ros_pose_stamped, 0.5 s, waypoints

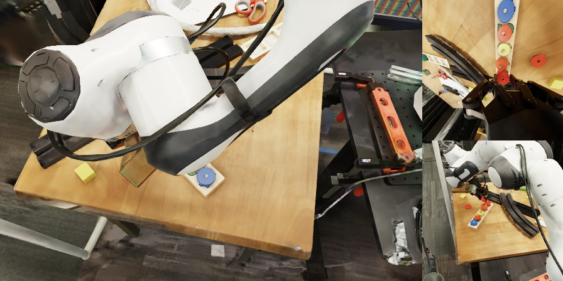R 648 88 77, -10 -41 -91, 71 61 -35, 36. Camera 525 410 634, 1 -45 -89, -100 -1 0
pose: {position: {x: 0.6476, y: 0.0876, z: 0.0768}, orientation: {x: 0.390, y: 0.895, z: -0.212, w: 0.037}}
gripper: {position: 0.0361}

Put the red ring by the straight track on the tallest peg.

pose: {position: {x: 0.6500, y: 0.0706, z: 0.0768}, orientation: {x: 0.401, y: 0.891, z: -0.210, w: 0.030}}
gripper: {position: 0.0000}
